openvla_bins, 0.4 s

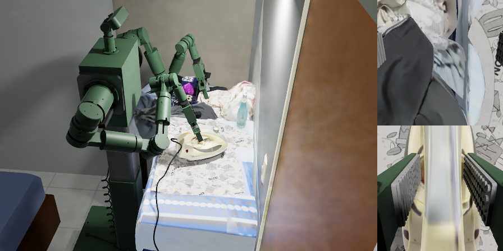R 50 52 1952, 33 73 60, 24 55 -80, 37. L 107 -174 2293, 30 81 50, -11 56 -82, 85. Camera 1283, 0 -83 -56

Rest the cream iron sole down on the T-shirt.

128 142 137 128 128 128 0 128 128 128 128 128 128 255
